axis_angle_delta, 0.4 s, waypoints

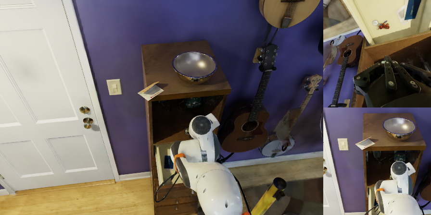R 539 -115 347, 53 -15 -84, 27 96 0, 0. Camera -172 119 1278, 70 -5 -71, -7 -100 0

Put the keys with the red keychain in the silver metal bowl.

position: 1.6 -3.8 -16.4; rotation: 0.20 0.46 -0.87 13.8
